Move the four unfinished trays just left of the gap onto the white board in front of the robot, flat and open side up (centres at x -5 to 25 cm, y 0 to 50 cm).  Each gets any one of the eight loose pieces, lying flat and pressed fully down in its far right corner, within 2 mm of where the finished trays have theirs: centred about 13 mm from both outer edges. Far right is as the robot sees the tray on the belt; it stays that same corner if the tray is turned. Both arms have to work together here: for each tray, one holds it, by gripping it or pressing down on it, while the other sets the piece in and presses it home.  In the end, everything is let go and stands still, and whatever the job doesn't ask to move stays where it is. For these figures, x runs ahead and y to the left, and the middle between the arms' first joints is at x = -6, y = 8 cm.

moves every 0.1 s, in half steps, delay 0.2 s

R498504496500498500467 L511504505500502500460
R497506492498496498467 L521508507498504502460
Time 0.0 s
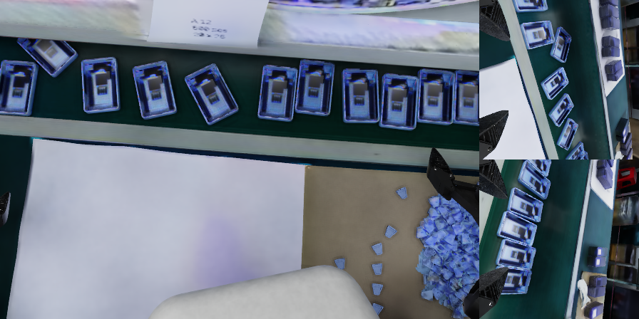C579 R592696299484557580598500520093e571687181 L397699284536560571590498456093e423677172

R496510488496496499472 L528510511498506502460
R496510488496496499488 L530510510498506502460e482482486
R494510489498496498500e521488477 L528510511498506502460e476480483
R495508491498496498500e523486477 L525510505496506502463
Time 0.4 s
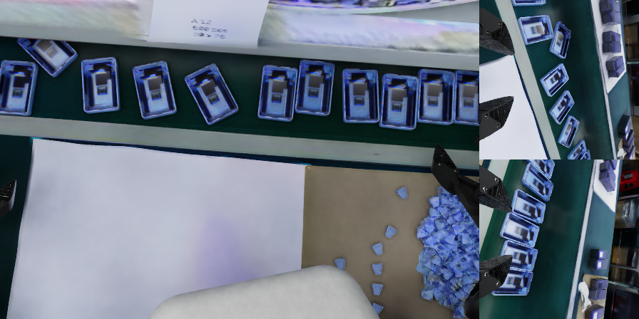C579 R591697298482558579598499522061e572686180 L401700285538560570589498454054e422676172

R500508486496496497500 L527510507496506502475
R496508486498494498500 L527510509496506502488
R494510487498494498500 L529510508498506502500e479486493
R496514486496496499500e518486480 L528508511498506502500e477482491
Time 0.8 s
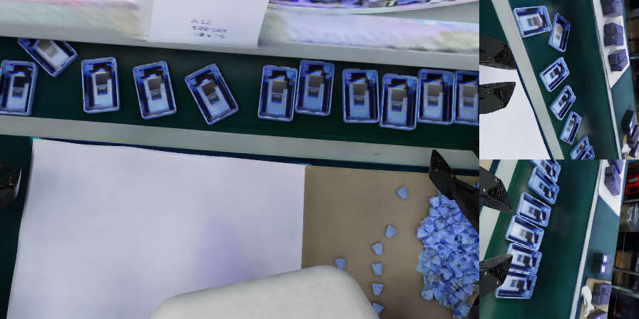C579 R590698296481560578597498525060e575684176 L405702287539562568587499451015e419674171

R494514487496496499500e523484479 L529510506496506502500
R498512484496494497500 L529510508498506502500
R496510484496494499500 L529510508498506502500
R496510488496496499500 L525508509498506502500e480490501
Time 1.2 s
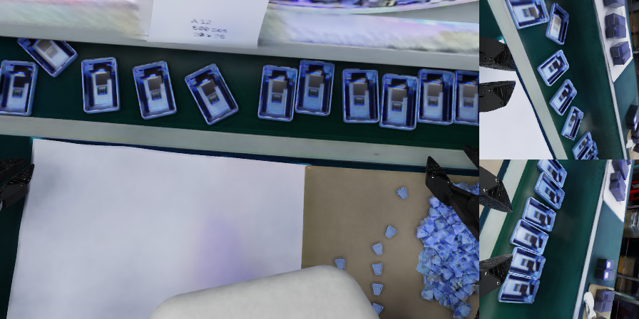C579 R589700293478562576596498529060e578682173 L411704289540564566585499448013e416672170

R496510488498496498500 L527508509498506502500e476488503
R494510487498494498500 L527512507496506502500
R494512485496494499500e520482481 L529510508496506502500
R496512486496494499500e526482483 L530508510498506502500
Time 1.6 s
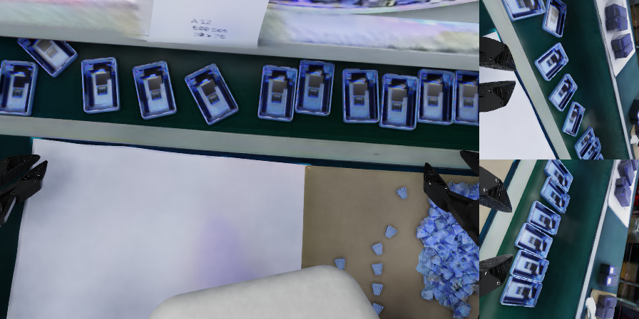C579 R588702291476563574595497532060e579680170 L415706291542565563584500445013e413671171

R500512486496494497500 L530508512498506502500
R498514486496496497500 L530510512498506502500
R496512486496496499500 L530508512499506504500
R494510489496496499500 L525506509
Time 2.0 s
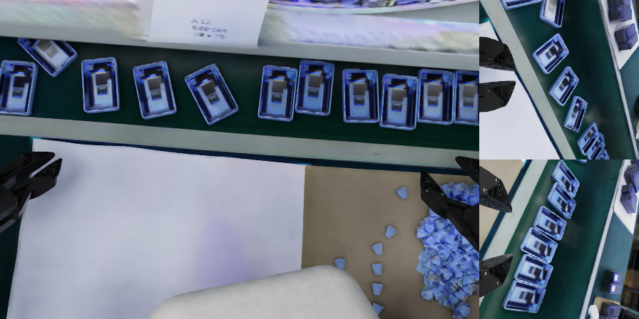C579 R587704288474565571593497536060e582678167 L421708293543567561582500442013e411671173

R494510489498494498500 L527506509500506502500
R494512487498494498500e516482484 L528508511498506502500e482498514
R496514484496494499500e518482484 L528508513498506502500e480498519
R498514484496494497500 L530508510498506502500
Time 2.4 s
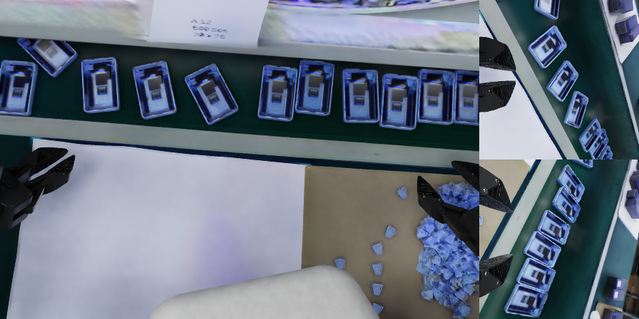C579 R585705286472567569592497540060e583676165 L426710294543569559580501440013e409672176

R496512486496496497500 L530508510498506502500
R496514484496496499500 L530508510498506502500
R494512487496494499500 L530508512498506502500
R494510487496494499500 L525506509498506502500
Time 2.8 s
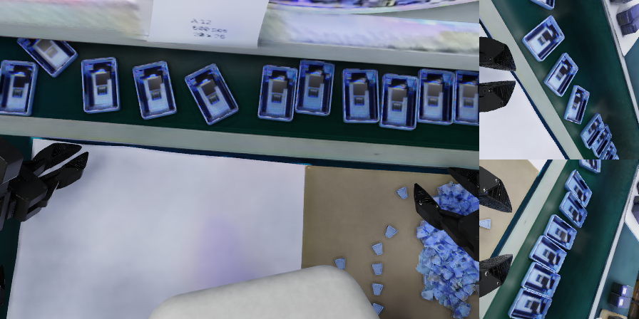C579 R584708284471569566590496543060e586673162 L431712296544570556578501437013e406672179

R496510488496496499500 L526506511498506502500
R494512487496496499500 L526508511
R494512487496494499500e515482488 L530508510500506502500
R494512487496494499500e517482488 L530510510498506502500
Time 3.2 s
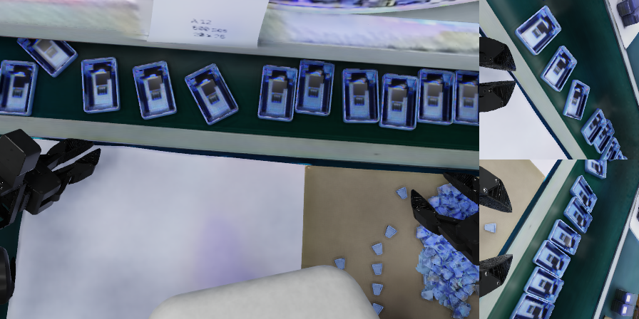C579 R583709281470571564589496546060e587671161 L436713298545571554576501435013e404673183

R498512486498494496500 L528510511498506502500
R496512486498494496500 L526510511498506502500
R496514484496496499500 L526512511496506502500
R494512487496496499500 L523510509
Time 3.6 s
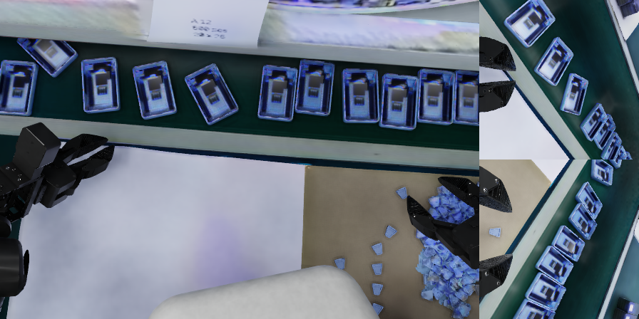C579 R582711279468572561586496550060e589669159 L442715300546572551573502432013e402674188

R494512487496494499500 L524508511498504502500
R494512487496494499500 L525510509498506502500
R496514486496494499500 L526510511498506502500
R494512487496494499500 L526512511498504502500
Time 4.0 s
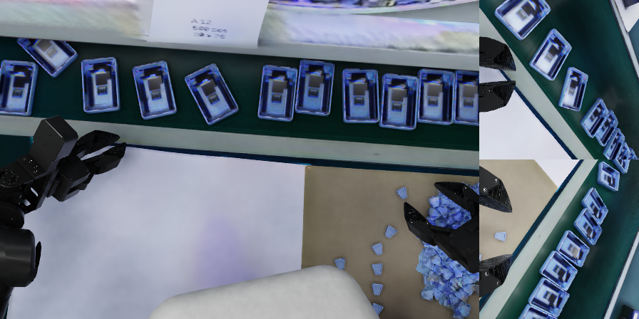C579 R581713277467574558585496553060e591667158 L447717302547574548571502429013e401675193

R494512485496494497500 L526510513499504504500
R494512485496494497500 L528510511498506502500
R494512487498494498500 L528508511498506502500
R494510489498496498500 L521510509498504502500
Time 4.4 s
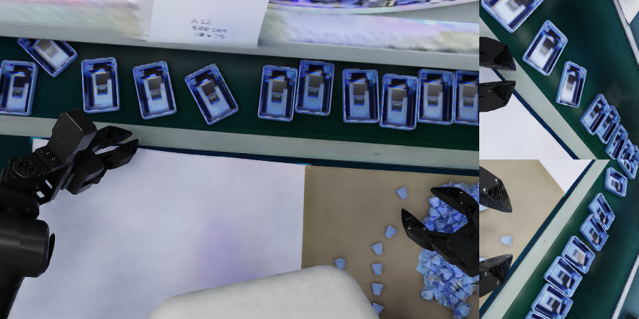C579 R580715274466576555582496556060e592665157 L452719304547575546568502427013e401676199

R496512486496496499500 L524508511498506502500
R494512487496494499500 L524510511498506502500
R492512487496494499500 L526508511499504504500
R494512485496494499500 L526510511497504504500
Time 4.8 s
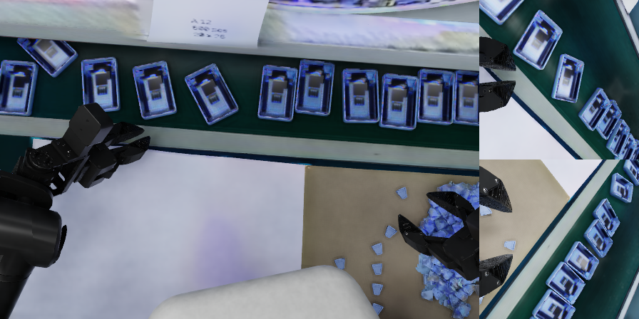C579 R579717272465577553580496559060e593663156 L457720306548576543565502424013e401677204

R494512485496494499500 L530508510498506502500
R496514484496496499500 L526508513498506502500
R494512487496494499500 L526510511498506502500
R494510487496494499500 L522506511
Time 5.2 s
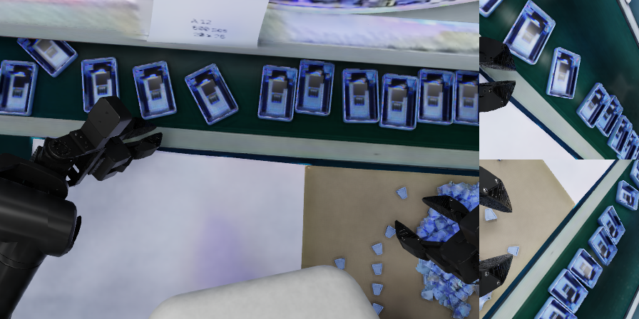C579 R578719269464579549578497563060e594662155 L462722308548578541563502422013e401678211

R494512489498496496500 L523508509498504502500
R494512487498496498500 L526508511496504502500
R492512485496494499500 L528506513496506502500
R496512484496494499500 L528506513498506502500
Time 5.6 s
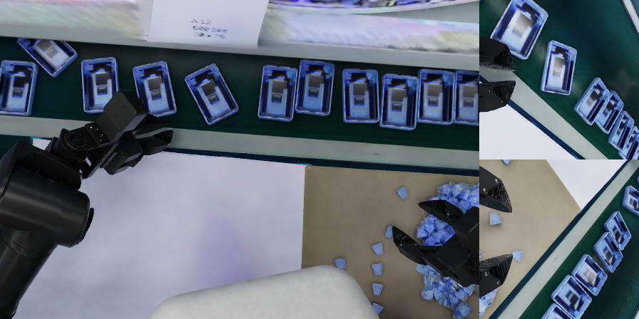C579 R577721267463580547576497565060e596660155 L467723310548579538560502420013e403679217

R494512485496494499500 L528506511498506502500
R494512485496494499500 L528508511
R494512487496494499500 L528506513498504502500
R496512486496496499500 L525506509498504502500
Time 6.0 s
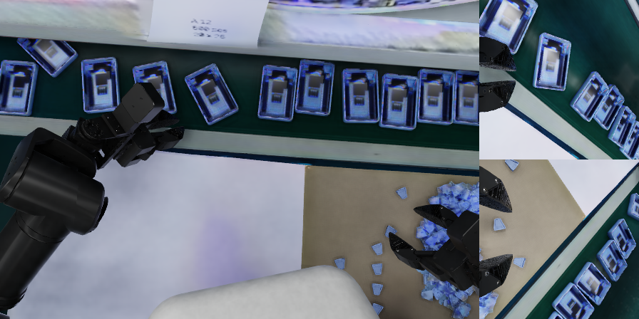C579 R575723265462582543573497568060e597659154 L473724312548580535557501418013e404679223

R496512486496494499500 L526504511498506502500
R494512487496494497500 L528506511498506502500
R494512487496494497500 L528506511498504502500
R492510487498494498500 L528506511498504502500
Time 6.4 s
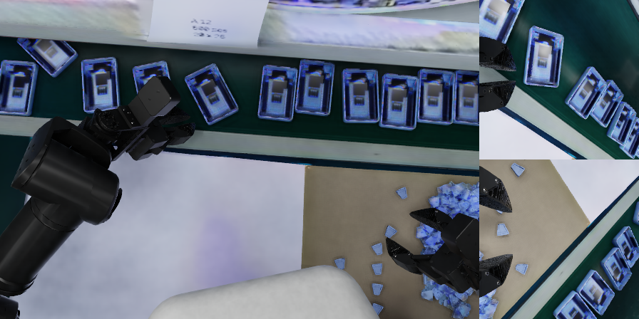C579 R574725262462583540570498571060e598657154 L478725314548581533554501416013e407679229

R494508489498494498500 L528504511498504502500
R496510486 L524504511498504502500
R496510488496496499500 L523504507498504502500
R496510488 L519504508498504502500
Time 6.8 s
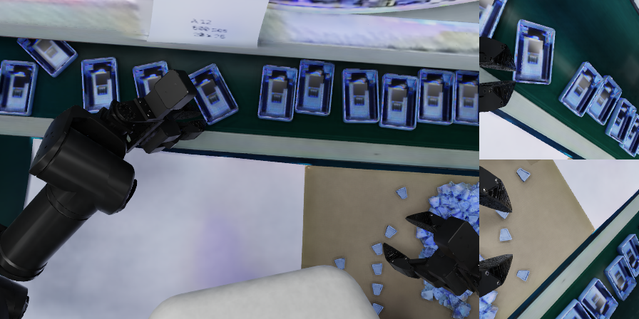C579 R573726260462585537568498574060e600656154 L483726316548582530552501415013e410679235

R497508492498496498500e498500500 L519504506
R497508492 L513504506498502502500
R497506494 L513504504
R499504496 L511502507498502500500
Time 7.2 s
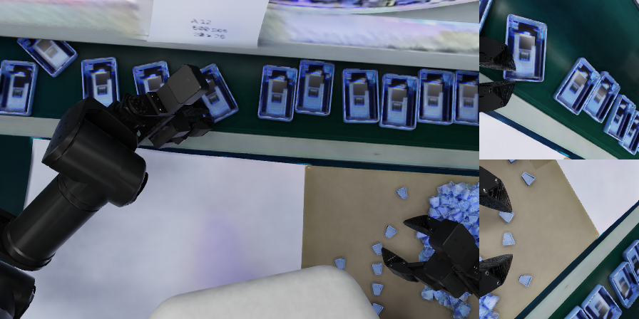C579 R573728258462586535566499575060e600655154 L487727317548583528550501413013e412679238

R499504496498498500500 L513502504
R499504496 L511502505500502500500
R499504496 L512502502
R498504496 L509502505500502502500
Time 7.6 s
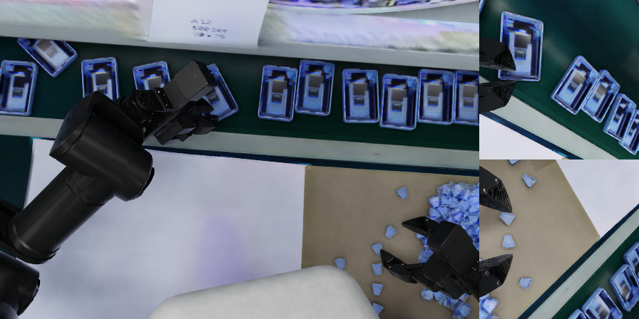C579 R572728258461586534565499576060e600655154 L489727318548584527549500413013e414679241

R499504496498500498500 L509500505
R499504496 L507500505
L508502503498502500500
R498500498500498500500 L506504503
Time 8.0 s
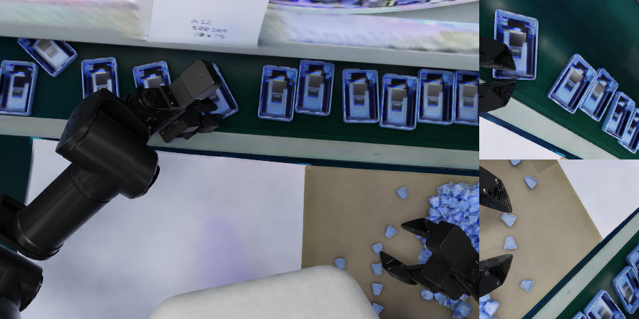C579 R572729257462586533565500576060e601655154 L490727319547584527548501412013e415679243

R498502498 L508502503
R498502498 L508502501
R499504496 L508500503500502502500
R499504496500498498500 L507502505
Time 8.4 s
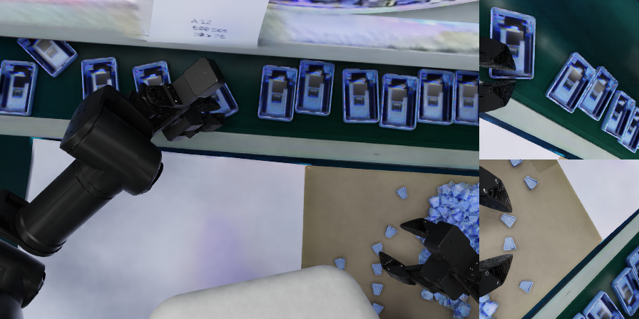C579 R572729257461586533564500576060e601655154 L492728319548584525547500412013e416678244

R499504496 L509502505
L506502503
L504502501
hold
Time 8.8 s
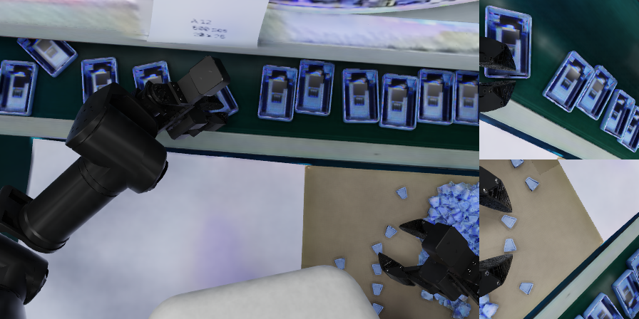C579 R571730256462587532564500577060e601654154 L493728320547585525546500411013e417678245

hold
hold
R502500502498498500469 L498504500
R503502506498496500469 L498506498
R505500507500496500476 L498506498
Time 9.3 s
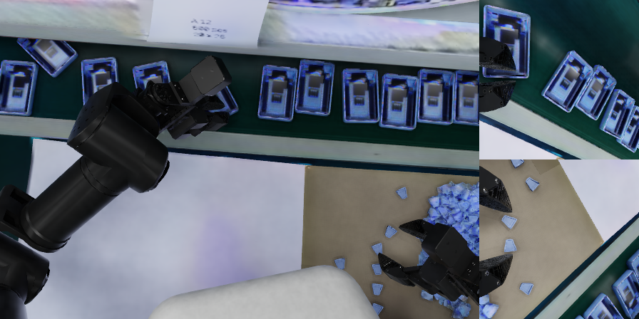C579 R572730256462587532564500577057e601654154 L494728320547585525546501411013e417678245

R503500506500498502491 L498504498
R503500506500498502500 L498504500
R505502507500496500500 L498506500
R505502507 L496508499
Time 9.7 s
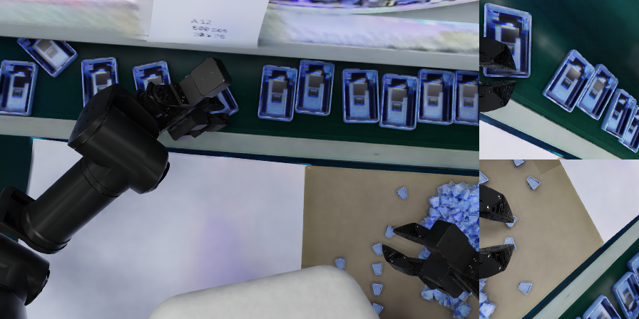C579 R572730257461587531562500579030e603655156 L493729319547585525546500411013e417679245

R505500507500496500500 L496508499
R503500508 L496506501
R505502509500496500500 L494506501
R503502508 L496506501
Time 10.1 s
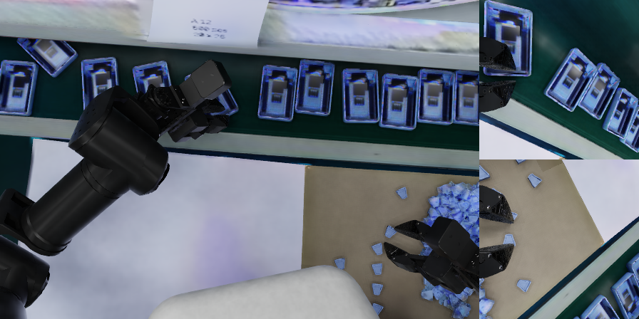C579 R573730258460587529560500580029e604655157 L494730319547585525546500411013e417679244

R503500506500496500500 L494506501
R501502504 L496506502
R502504504 L496508502
R501506504 L496508502
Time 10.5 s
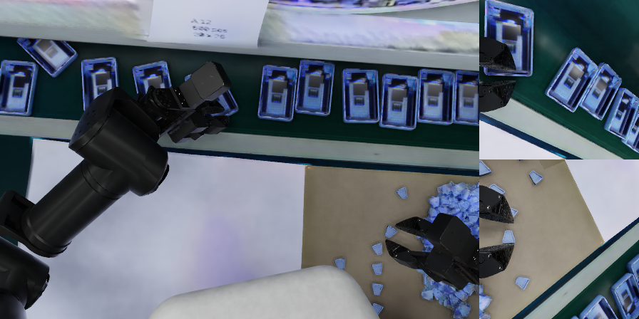C579 R574731259460587529558500582029e606655159 L493731319547585525546500411013e417679243

R501506504500498502500 L498508500
R501506504 L498508500
R502504502 L498506500
R500504502 L498506500
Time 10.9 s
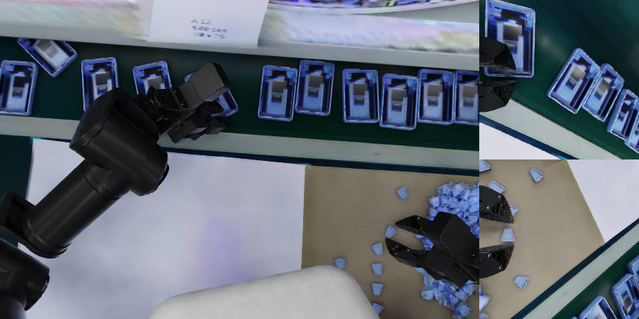C579 R574732260459587528557500582029e606656160 L493733319547585525546501411013e417679243

R500506502 L498506502
R500508502 L498506502
R500508500 L500506502
R500508500 L500506500
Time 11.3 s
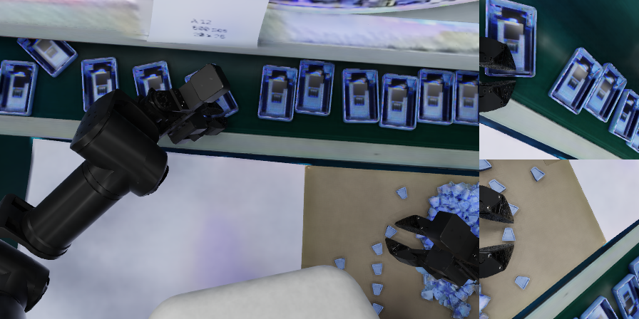C579 R574733260459587528557500582029e606656160 L493734319547585525546501411013e417680242

R500508500 L500506500
R500508502 L500506500
R500508502 L500504502
R500508502 L500506500
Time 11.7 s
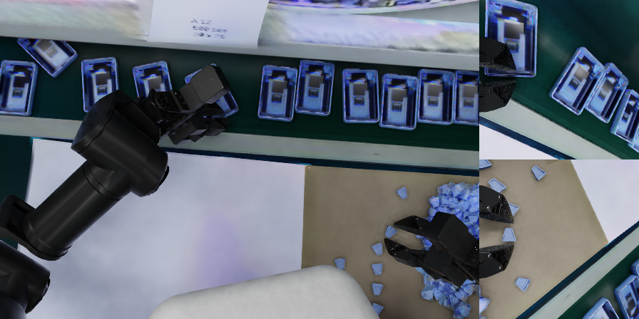C579 R574734260459587528557501582029e606656160 L493735319547585525546501411013e417680242

R500506502
R500504502
R502504502
R502504502
